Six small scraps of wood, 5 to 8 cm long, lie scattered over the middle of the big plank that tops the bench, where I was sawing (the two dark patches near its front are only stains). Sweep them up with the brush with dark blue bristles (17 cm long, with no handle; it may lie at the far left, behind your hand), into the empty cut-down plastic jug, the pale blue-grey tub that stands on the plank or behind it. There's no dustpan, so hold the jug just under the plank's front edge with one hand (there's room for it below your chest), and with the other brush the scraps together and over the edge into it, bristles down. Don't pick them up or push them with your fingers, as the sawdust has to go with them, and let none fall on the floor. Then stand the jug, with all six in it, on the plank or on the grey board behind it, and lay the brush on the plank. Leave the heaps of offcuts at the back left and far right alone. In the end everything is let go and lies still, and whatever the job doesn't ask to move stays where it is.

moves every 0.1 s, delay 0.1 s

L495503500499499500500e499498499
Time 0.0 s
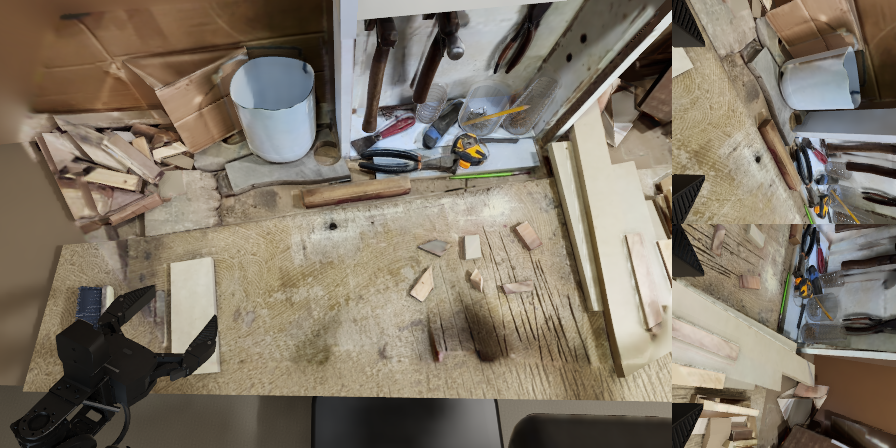C569 R664655276472558576594500534108e645668179 L439658279531558575591504460108e449663169

L481511499497496499500e495492495
L462521496494493498500e490483490
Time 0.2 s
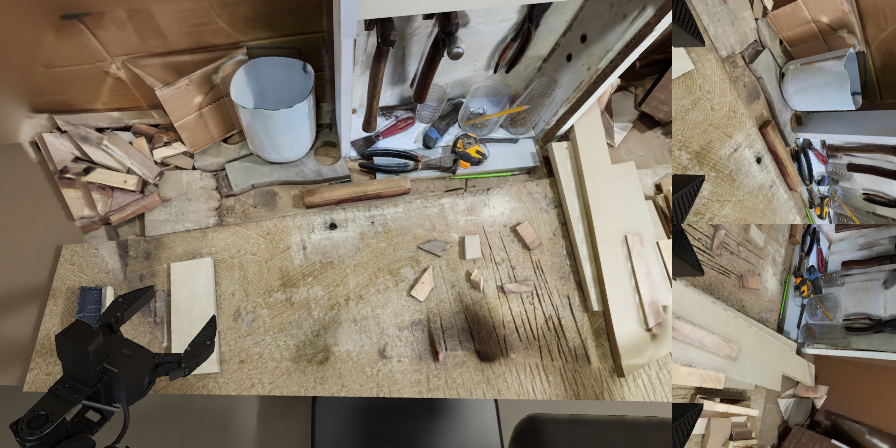C569 R664655276472558576594500534108e645668179 L437659279530559575592503461108e448662169

L445532491490489497500e486474487
L432539485488486498500e483468487
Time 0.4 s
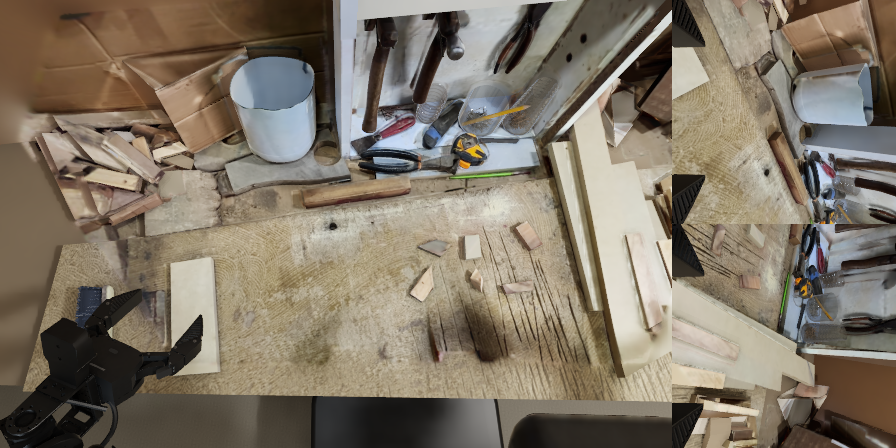C569 R664655276472558576594500534108e645668179 L428664278526562574594500466108e446658166

L423543478487484499500e482465488
L418544471486482500500e482463490
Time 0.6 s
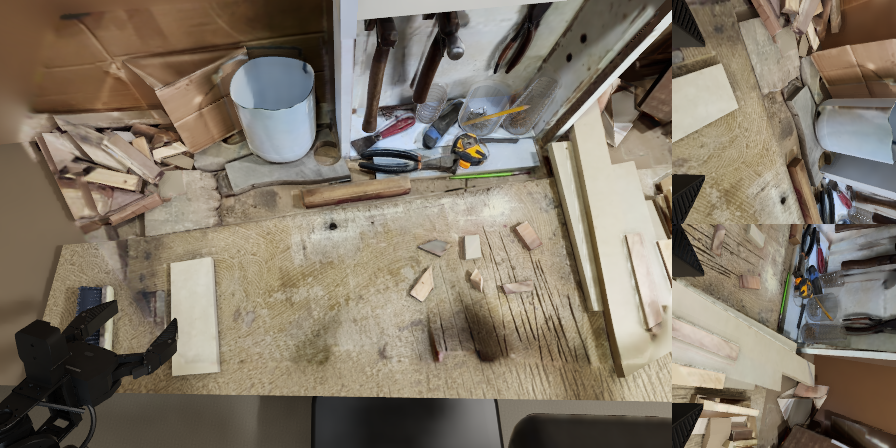C569 R664655276472558576594500534108e645668179 L414672275520568571597497476108e443651164

L419541465486482501500e482463494
L425536462488484503500e484465496
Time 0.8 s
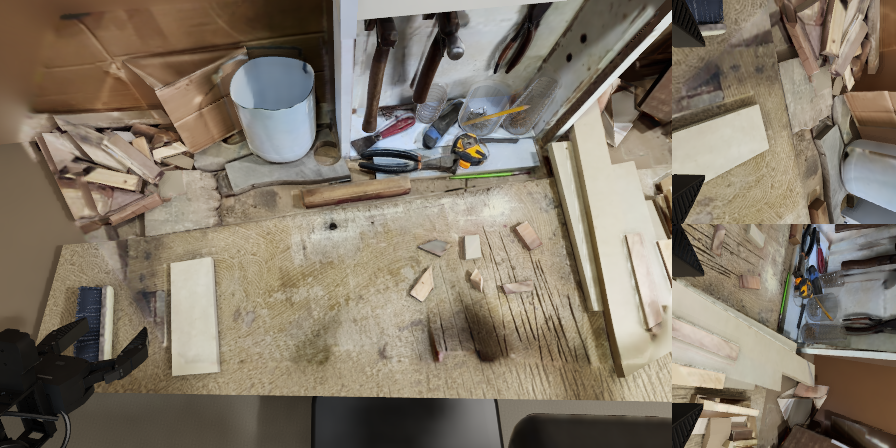C569 R664655276472558576594500534108e645668179 L397681269510574566599496489108e439644162

L434529463489485503500e487470499
L449521468491488503500e490478501
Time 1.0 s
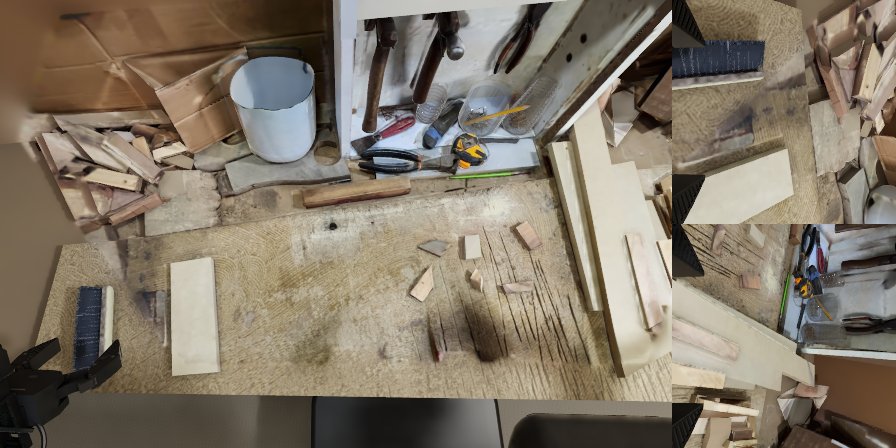C569 R664655276472558576594500534108e645668179 L383687262502579561600497501108e436638162

L469511480495493502500e494486501
L488504491498497501500e498494500
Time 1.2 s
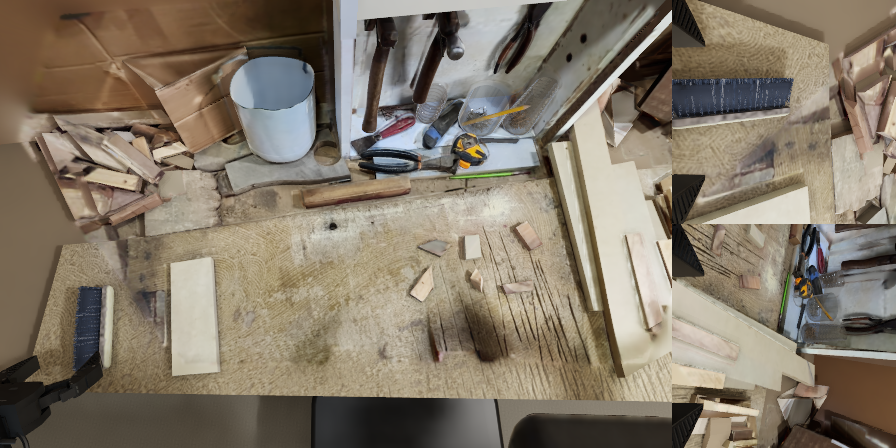C569 R664655276472558576594500534108e645668179 L374691256496582556600500508108e434634162

L497501498
hold
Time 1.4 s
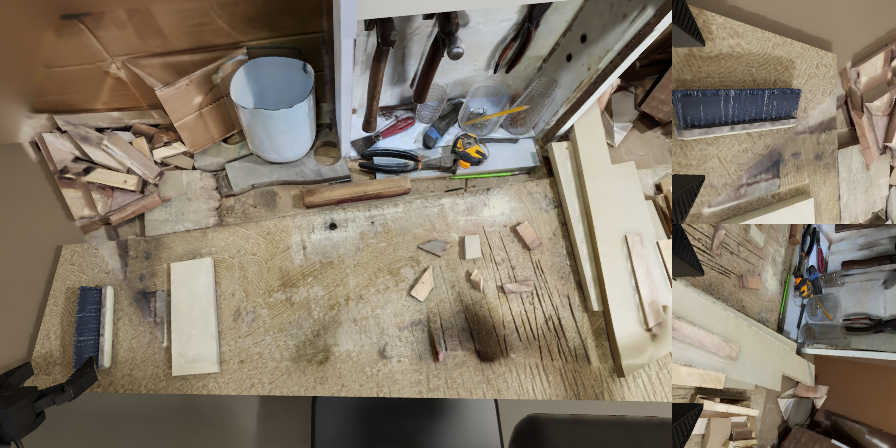C569 R664655276472558576594500534108e645668179 L372692255494583555600500510108e434633162

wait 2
L499504502500499500494
L499508505500499500494
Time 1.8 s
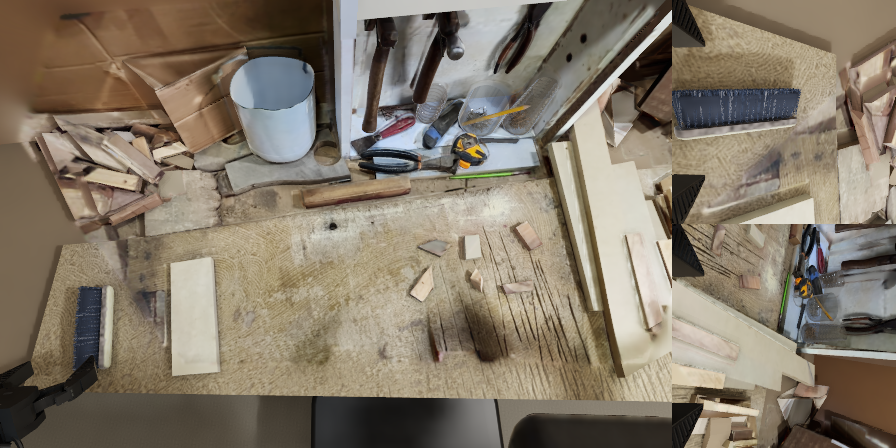C569 R664655276472558576594500534108e645668179 L372692255494583555599501510108e434633162

L500517512500497499480
L499524517500495499483
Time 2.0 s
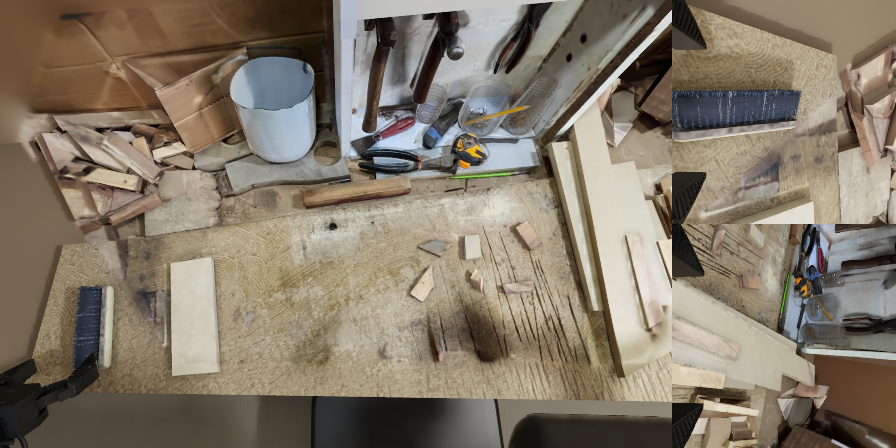C569 R664655276472558576594500534108e645668179 L371694257493583555599501512103e434634163

L500528519500496499479
L500527519500497499487
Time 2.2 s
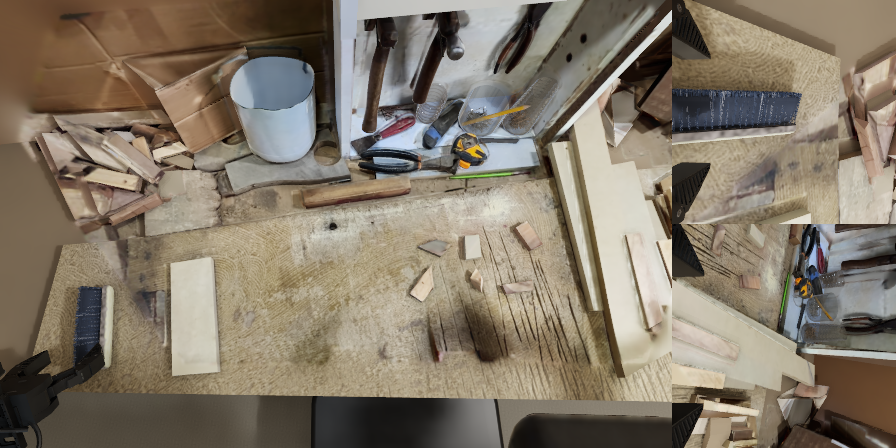C569 R664655276472558576594500534108e645668179 L371699260491583555599501515090e433637165

L500525517500499499492
L499523516
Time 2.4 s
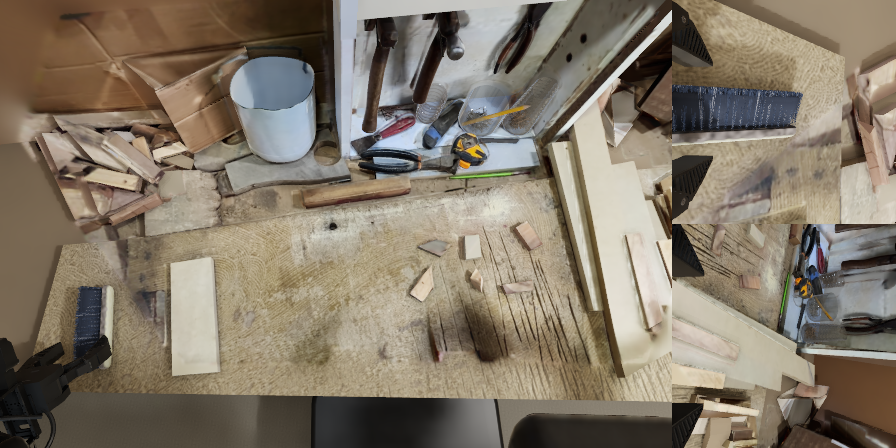C569 R664655276472558576594500534108e645668179 L370704264490583555599500517082e432639168

L498518510500500500460
L499512507500499500460
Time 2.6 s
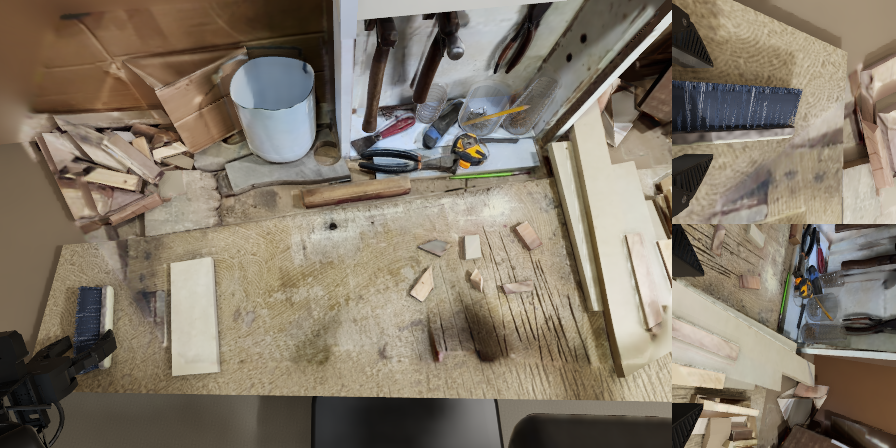C569 R664655276472558576594500534108e645668179 L370708267491583555599500517076e431641171

L500506503500499500460
L501503501499500500460
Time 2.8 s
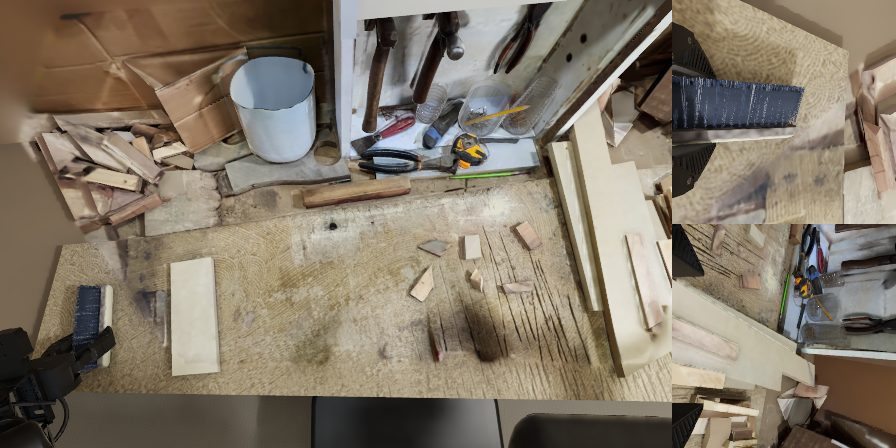C569 R664655276472558576594500534108e645668179 L370710268490583555599501517059e431642172

L501503499499500499460
L501503499499500499460
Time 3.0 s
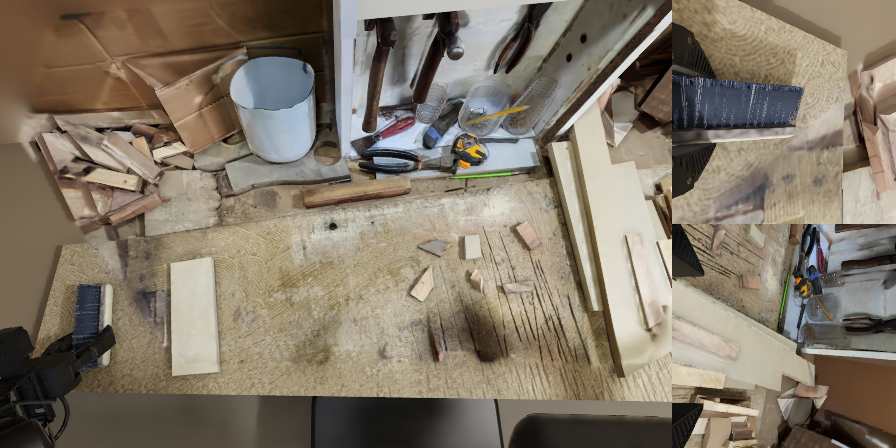C569 R664655276472558576594500534108e645668179 L370710268490583555599501517059e431642172

L501503498
L501503498
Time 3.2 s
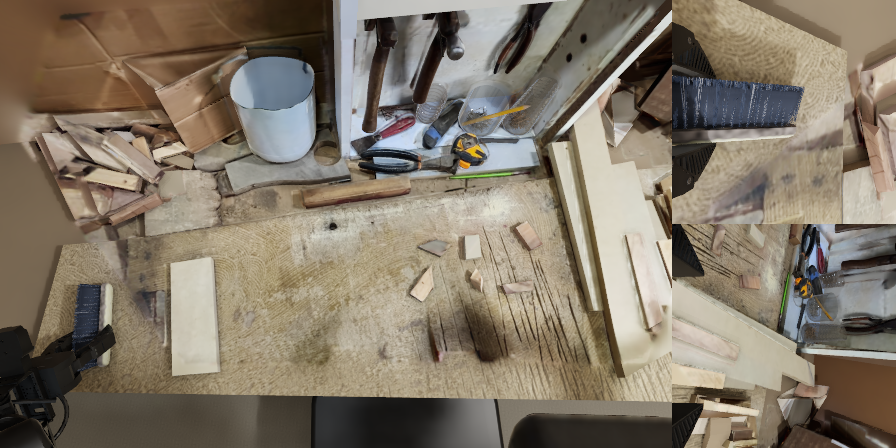C569 R664655276472558576594500534108e645668179 L370710268490583555599501517059e430642172

L501503498
L501503498
R496499501501498499500 L501495499
R492498501501496499500 L501488499
R482495503502493498500 L507470501500502499490
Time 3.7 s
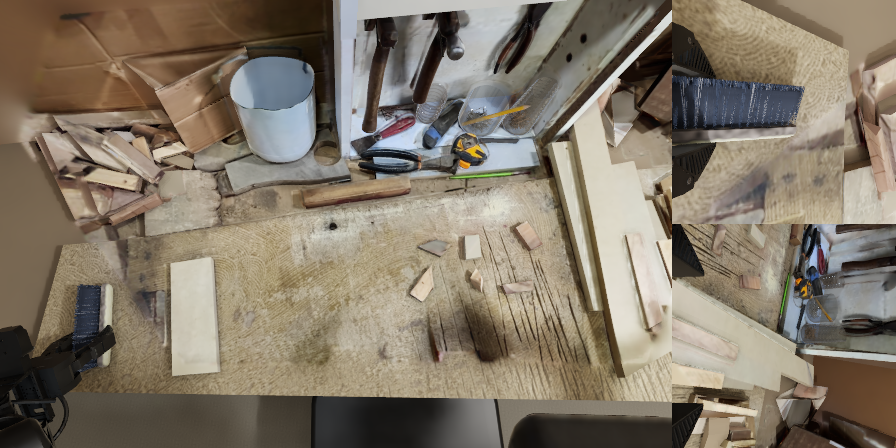C569 R663655276472558576593499536108e645669179 L370709267491584554598500517059e430641172

R476493504503490496500e500496492 L513454506501504499490
R466491506505485495495e500496490 L531450512500508496490
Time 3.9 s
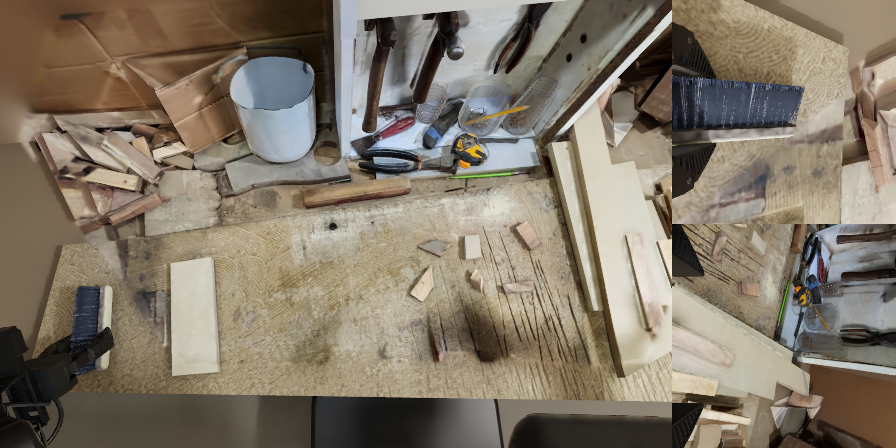C569 R659653277468557575591496542108e645669179 L373704267493584553599498516059e430639171

R462489505506483493495 L548454514499512493490
R456488506507481492492 L558461516499514491490
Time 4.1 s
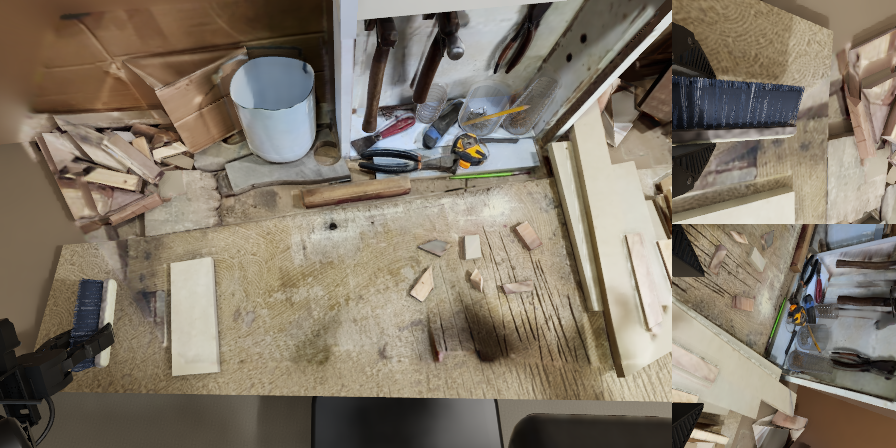C569 R651651278462556574585490551107e645668177 L381695269501585553599493510059e429635171

R452488507507479493494 L561468515499515490490
R451487508508478493493e509493499 L563473514498515490490
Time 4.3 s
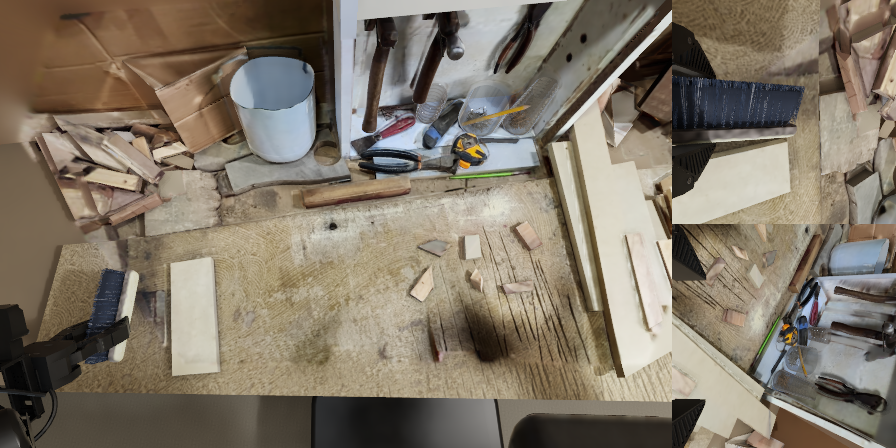C569 R642649280455555570576483562102e645668178 L393688271513585551599485500059e427632172

R450486508509478492500e515489498 L565475514498515490490
R452490505508479492494 L566476515499516490490
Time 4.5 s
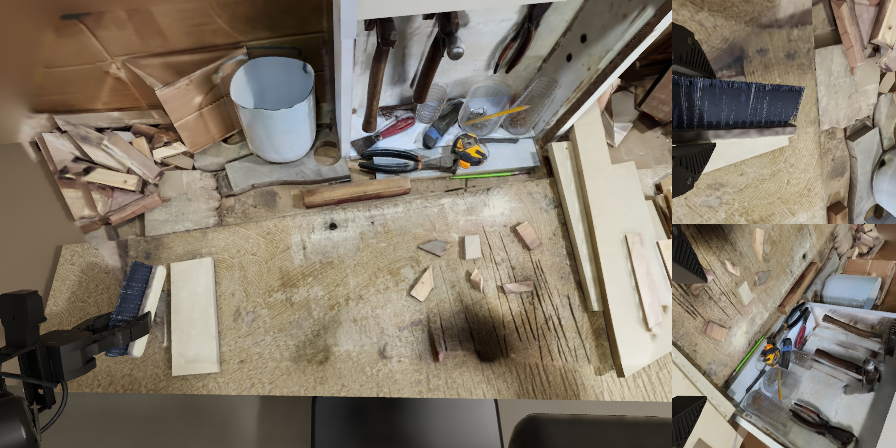C569 R632646282447553566565475572099e646667179 L407683274525585547597477491059e425630174

R451490506508478492500 L565477514499516490490
R450488507509478493494 L565477513499515490490
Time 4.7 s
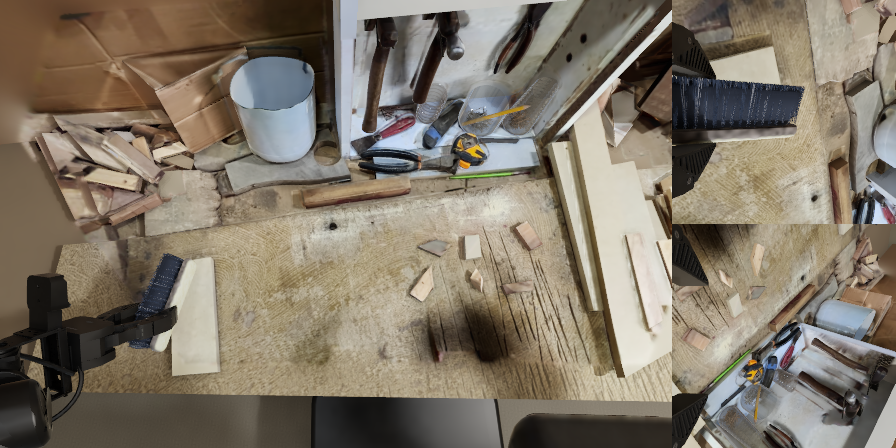C569 R622644283440552561551467579096e649666180 L421679276537583542593468480059e424629177

R450488507509478493500e526486520 L566476513500515489490e489489521
R450489506509478493494e530483523 L566477513500515489490e489487524
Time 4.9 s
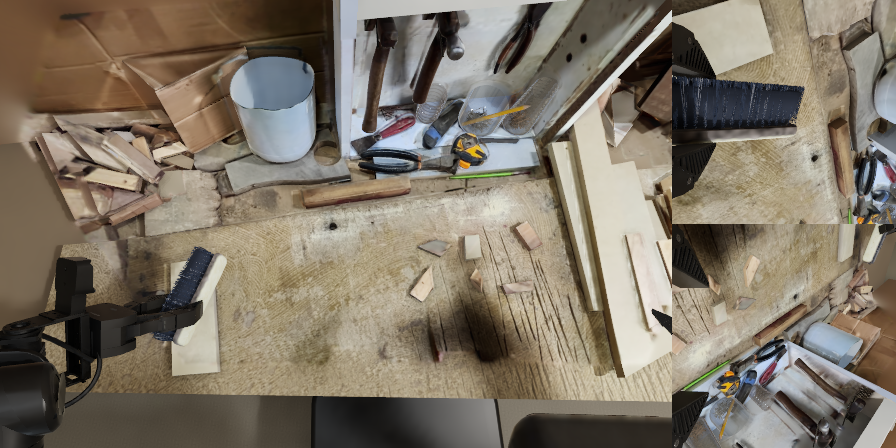C569 R612641284434551555537459583093e653665184 L435675278548580537587460471059e421628181

R451491505509478492500 L563479512499515491490
R450490505510477493494 L565478511499515490490
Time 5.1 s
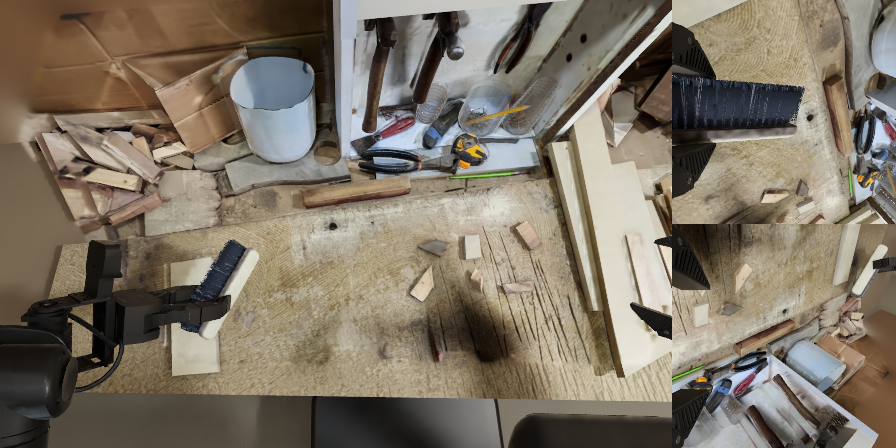C569 R602639286429552547521452585090e659661189 L449671281558575530580453463059e419625186

R450490505510477493500 L566478511500515489490
R450490506510478493494 L564479511500515490490
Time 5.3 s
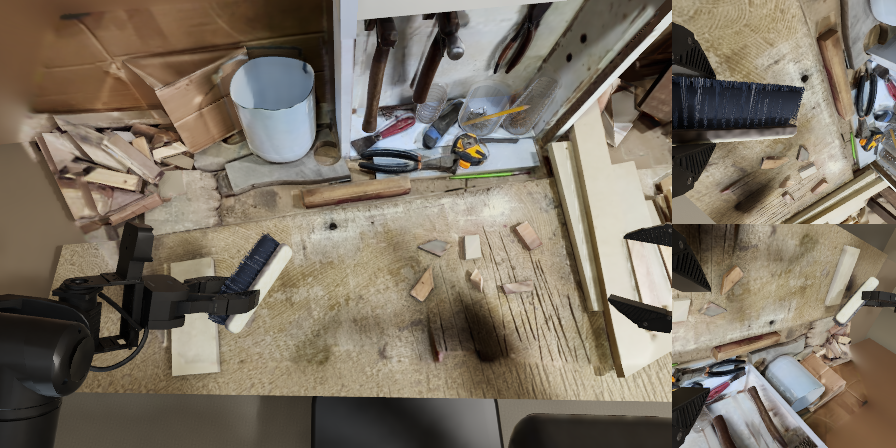C569 R592636287424552540505444583087e665657197 L463667282567571522571446455059e417624193

R450490505510478493500 L564479511500515490490e493481539
R453491504510479493495 L565479511500515489490e496479541
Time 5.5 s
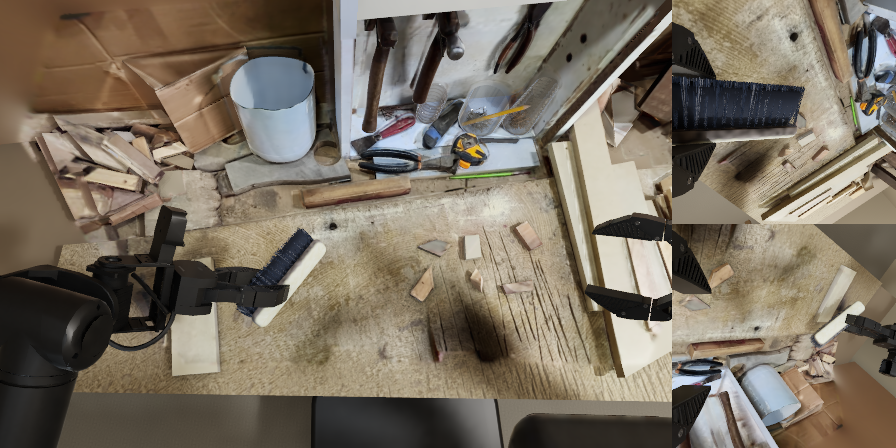C569 R582634288421553532490438578084e670651206 L476662284575565514562441448059e416622201

R455493504510480494500 L564481510500515489490
R461494504509483494500 L565481510500514490490
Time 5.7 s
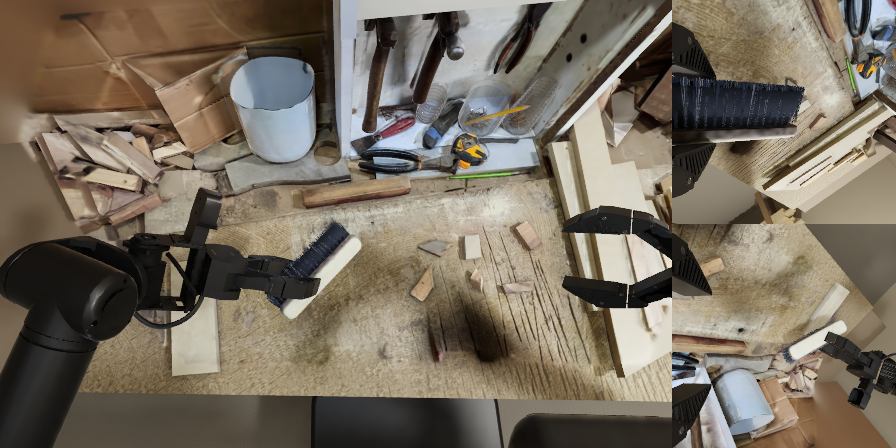C569 R572632289419554524476433571081e675642216 L490658286581559505550436442059e415617210

R468496504507486495500 L565482509499514490490
R473495504507488496500 L560483508500513490490
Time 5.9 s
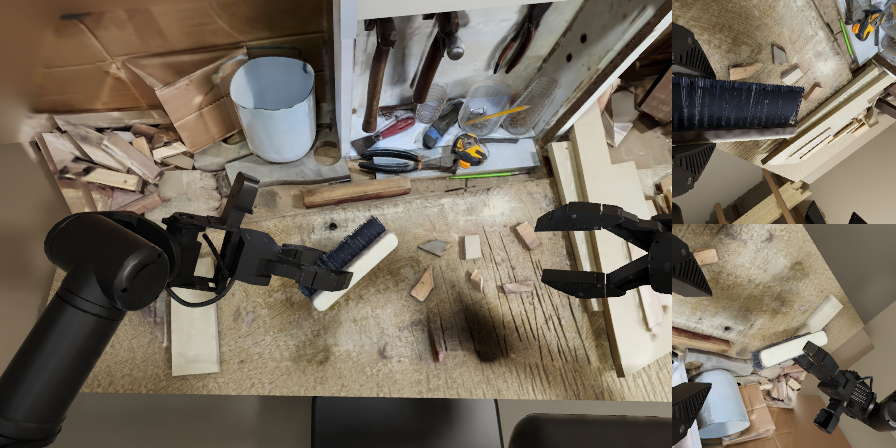C569 R564631290419556518466431563080e677633225 L504654288585552496539432438059e416614220

R474494503507488497500 L555484507500512491490
R477492501506490498495 L542487505500509493490
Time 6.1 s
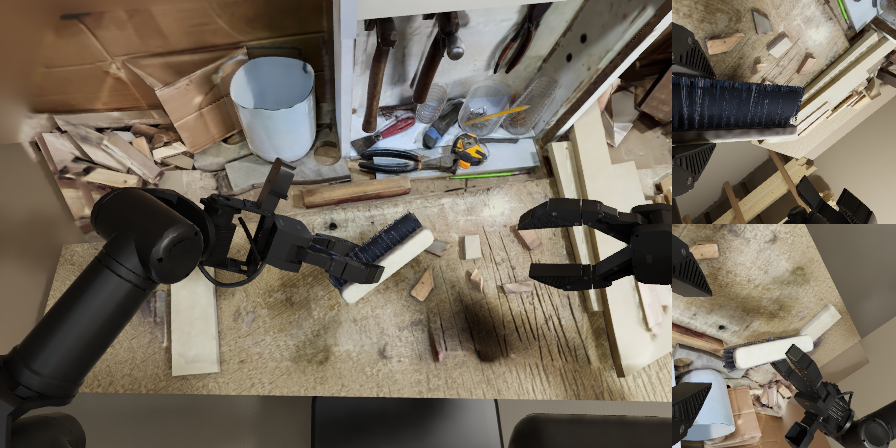C569 R559631291419558513459429557080e674633233 L516651289588546488529429435059e418611230

R481493502504493499495 L533489504500507494490
R486495501503495499500 L523491504500505496490
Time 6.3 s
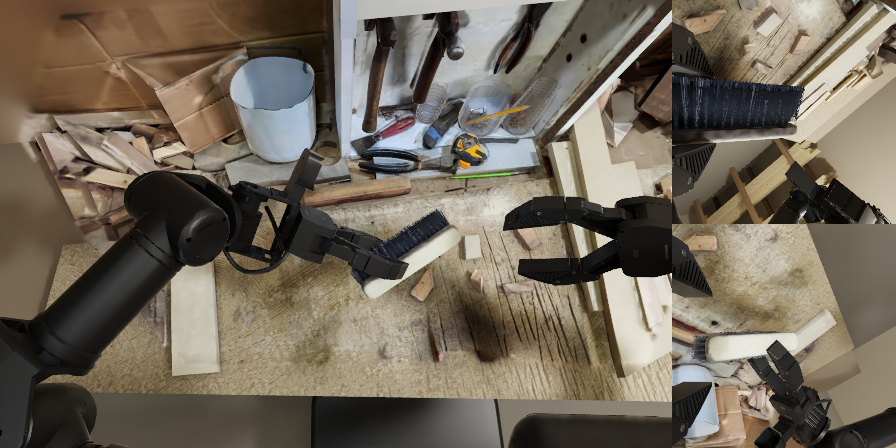C569 R555630291420558510454428552078e670636240 L524649290589542483521428434059e421609237

R490497501502496500500 L518493503500504497490
R495498501 L509494503
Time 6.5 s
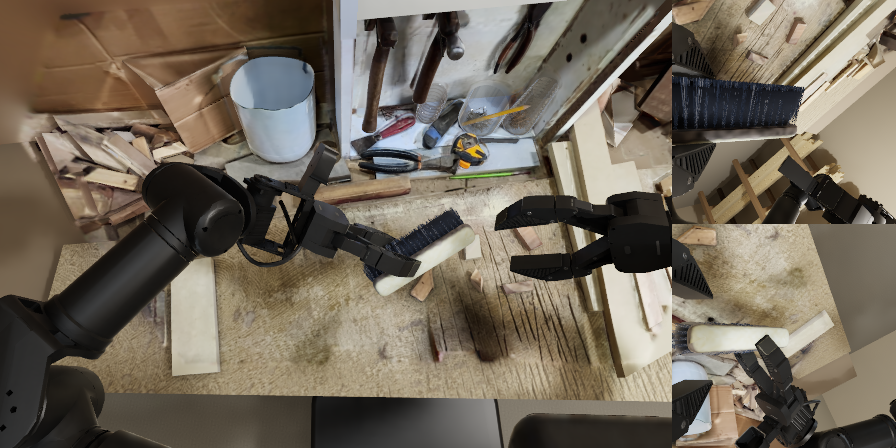C569 R553629291420559509452427549076e668637243 L528648290589541479518427434059e423609241

R498500500 L503496501
L501496501
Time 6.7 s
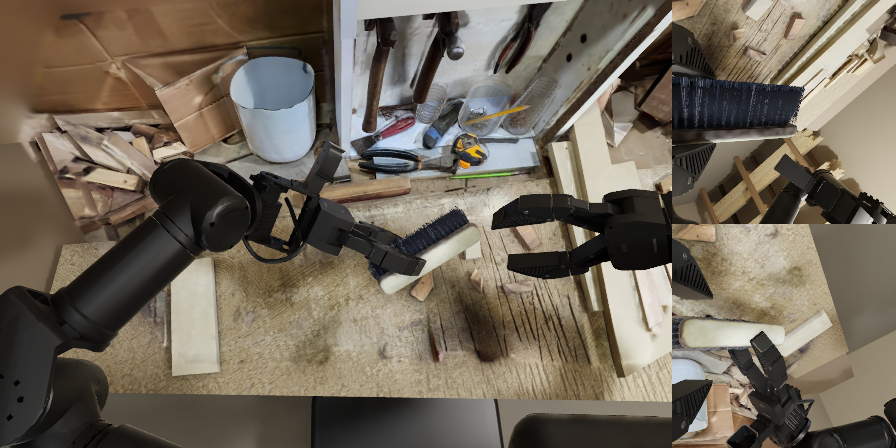C569 R552628292419558508452427548076e667637244 L529647291589540478517427434059e423608242

L501496501
L502496501
L502496501
L501497501
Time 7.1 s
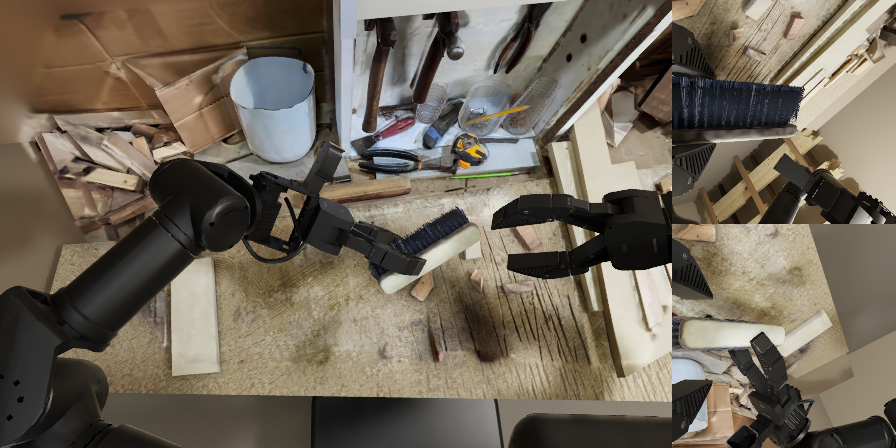C569 R552629291419558508452427548076e667637244 L529647291589540478516427434059e423608242

hold
hold
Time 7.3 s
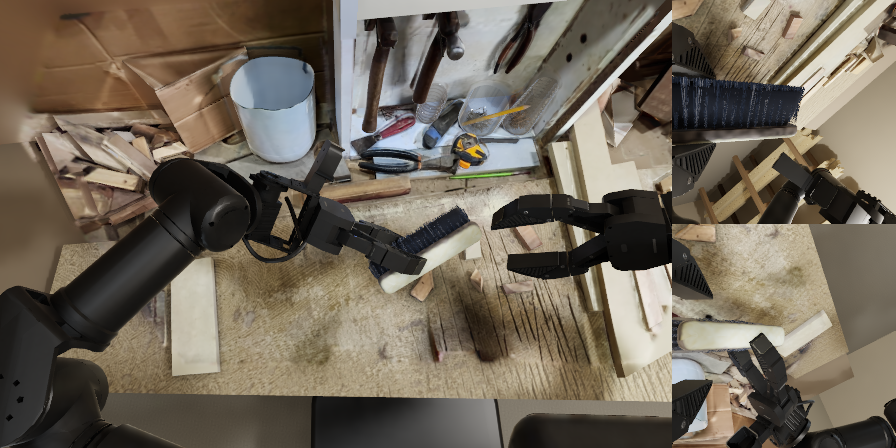C569 R552629291419558508452427548076e667637244 L530647291589539478516427434059e423608242

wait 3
R495504501
R490507501
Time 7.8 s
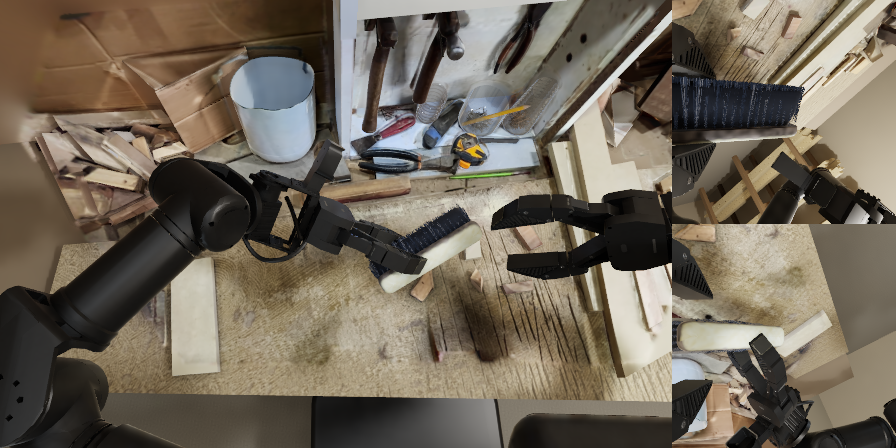C569 R552629291419558508452427548076e667638245 L530647291589539479516427433059e423608242

R481513501500500500495
R475518502500500500495
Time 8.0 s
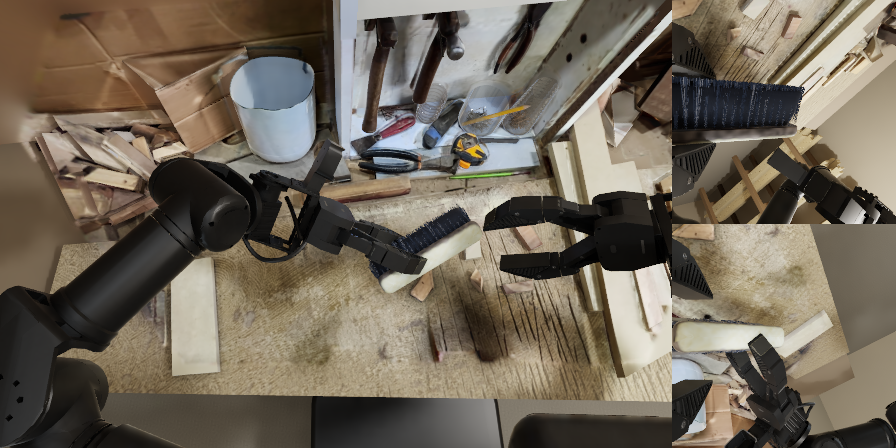C569 R549631292419559509452426548075e665639246 L530647291589539479516427433059e423608242

R472520501499499500492
R471520501499499500495
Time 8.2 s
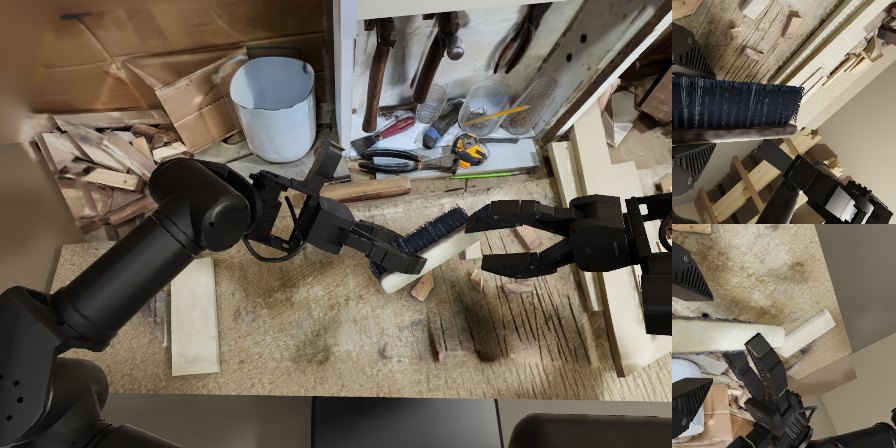C569 R544635293419559509452426547072e662642248 L530647291589539479516427433059e423608242

R473518502499500500494
R476517501
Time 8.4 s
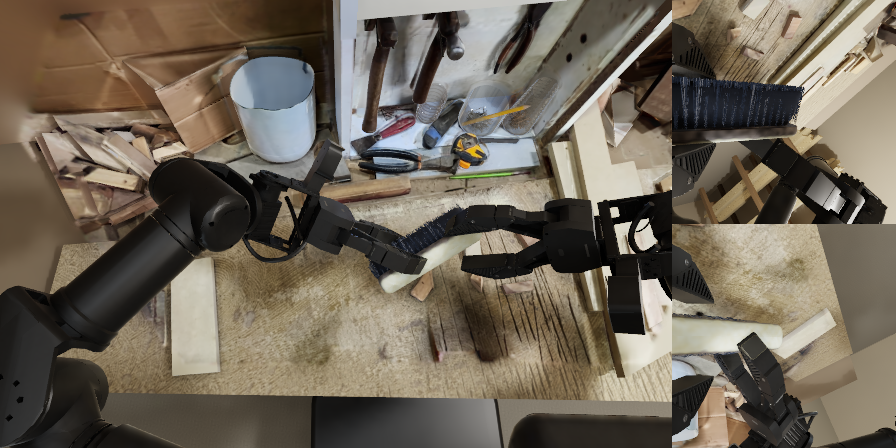C569 R538639293419559508451427547068e658645251 L530647291589539479516427433059e423608242

R484512501500500500460
R490508501500500500460
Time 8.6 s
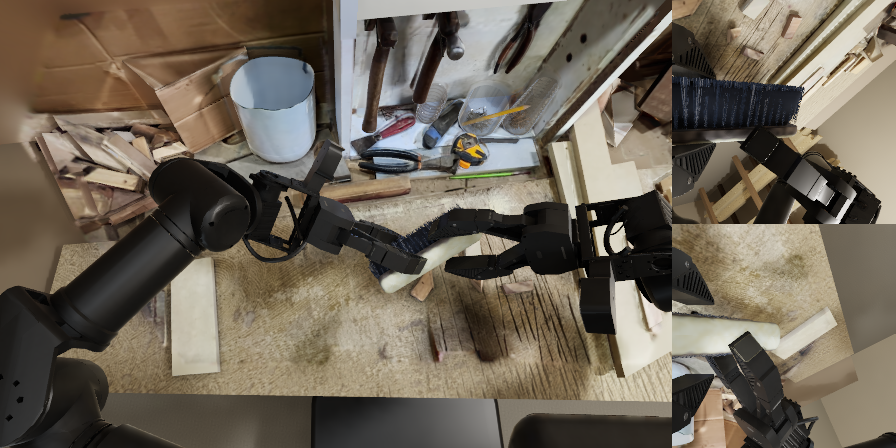C569 R534642293420559508451427547062e655647253 L530647291589539479516427433059e423608242

R495503502500500500460
R498500502499500500461
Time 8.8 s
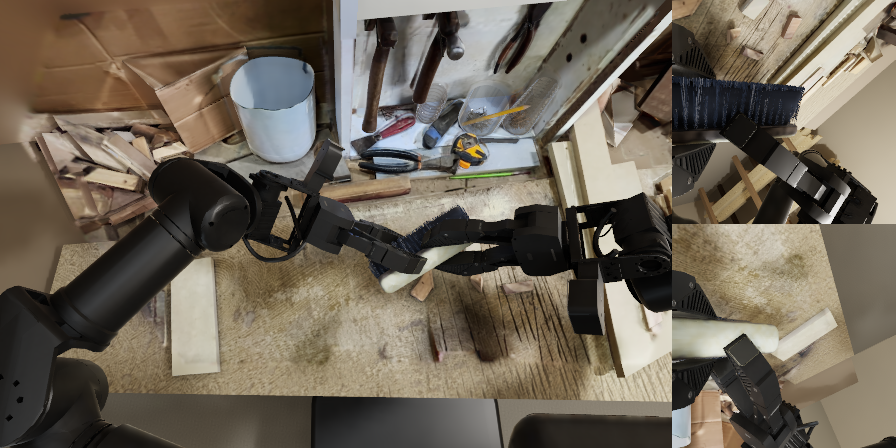C569 R532643293420559508451427547037e654647253 L529647291589539479516427433059e423608242

R499499501500500501466
R500499501500501501466 L501500498
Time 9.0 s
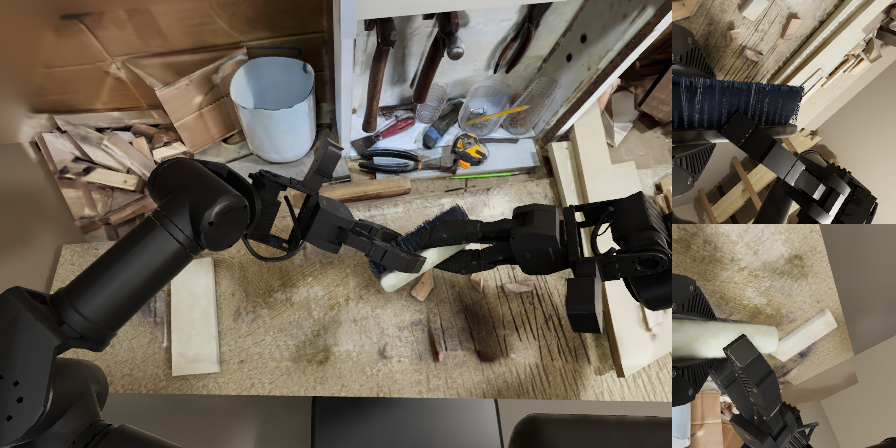C569 R532644293420559508451427547035e654647253 L529647291589539479516427433059e423608242

R500499501500501501466 L501500498
R500498501 L501499498
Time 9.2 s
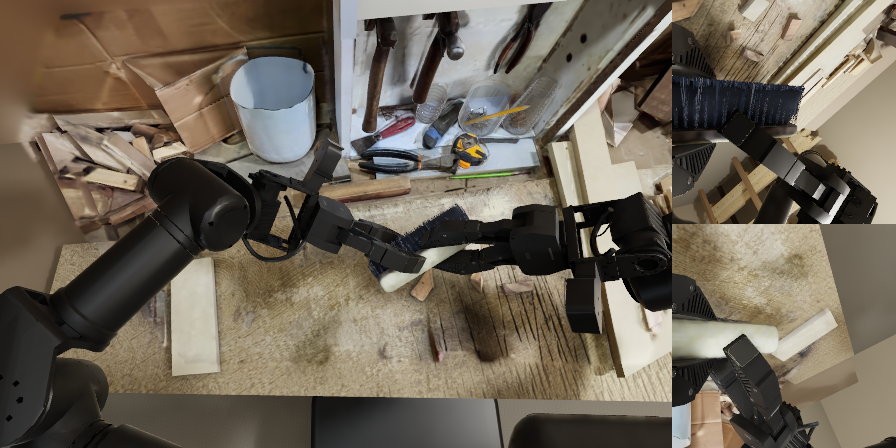C569 R532644293420559508451427548035e654648253 L529647291589540479516427433058e423608242

R500498501 L501499498
R500498501 L501499498
R500498501 L501499498500500500530
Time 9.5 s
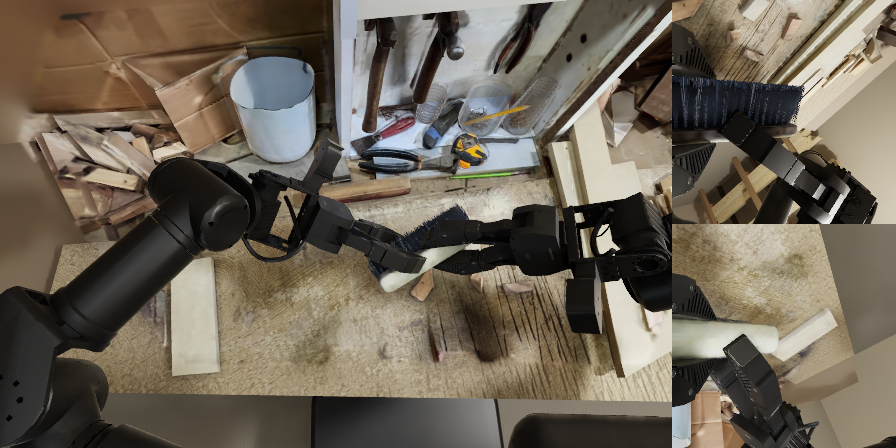C569 R532644293420559508451427548035e654648253 L529647291589539479516427433058e423608242

L501500499500500500530
L500500499500501500527
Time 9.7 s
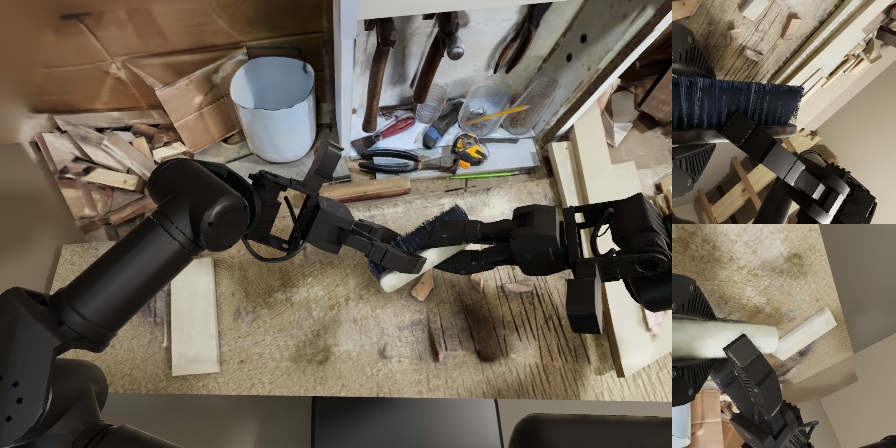C569 R532643293419559508452427548035e654648253 L530646291590539479516427433068e423608242

L499501501500500500513
L492498504
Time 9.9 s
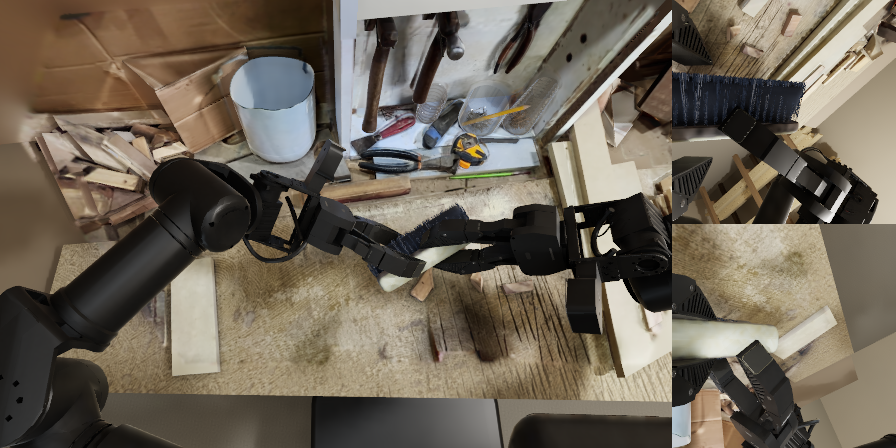C569 R532643293419558508452426548035e654648253 L530646291590539478515427433086e423608242

L485496505
L472489509
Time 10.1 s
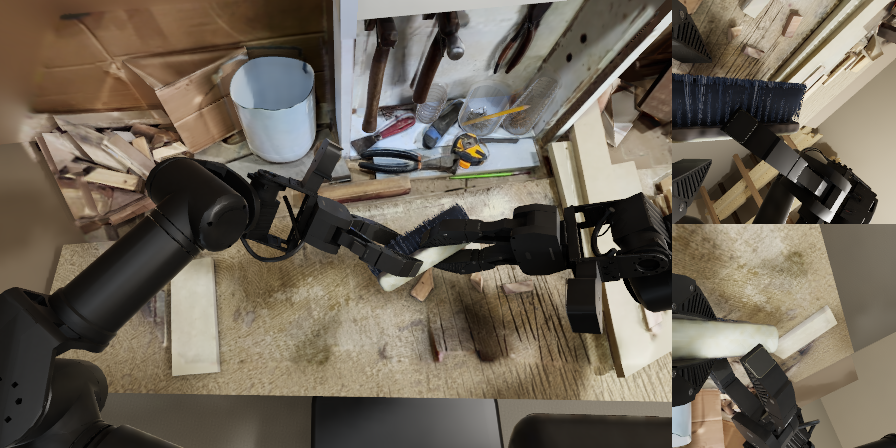C569 R532643293419558508452426548035e654648253 L528646291590539478515427433088e423608242

L463485512501498501500
R506506501501503501490 L456490528503487505494
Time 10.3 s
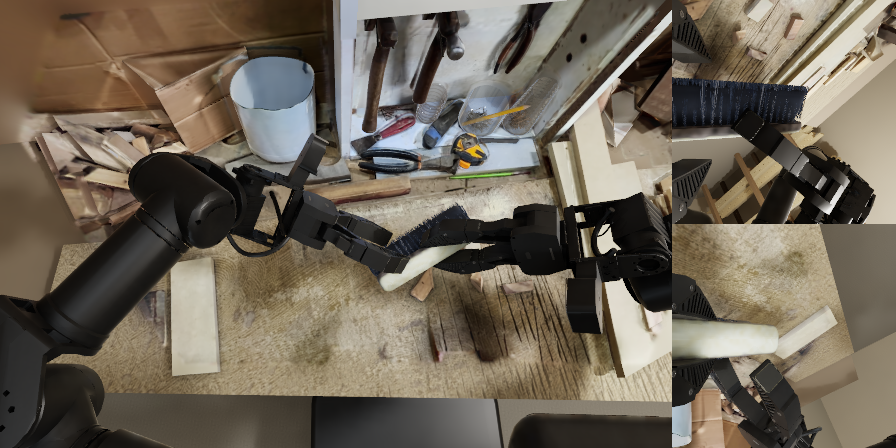C569 R532643293419558508452426548035e654648253 L522644292589539478516427433088e422608240

R511511503502506502490 L452498540505478509494
R526524505502514506490 L451505549506471512487
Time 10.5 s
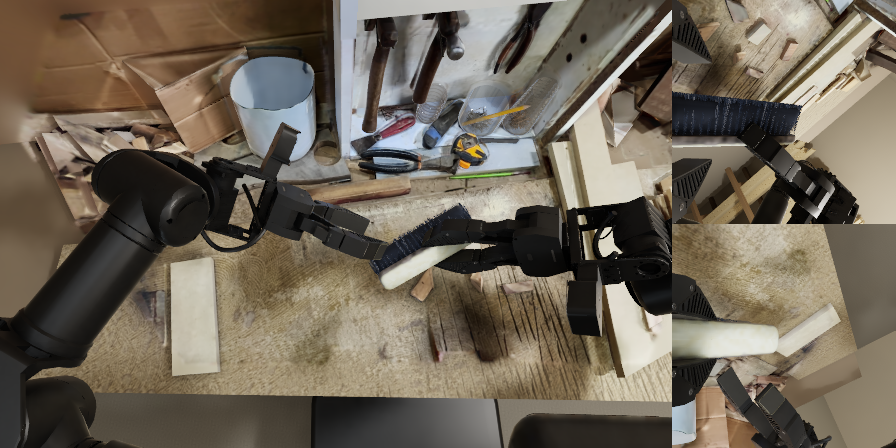C569 R533644294419557512454425548035e657648250 L513643299589544490527430434086e420608236

R538534507502521509490 L453508552506468513490
R548544505499525509490 L453510553505468515486
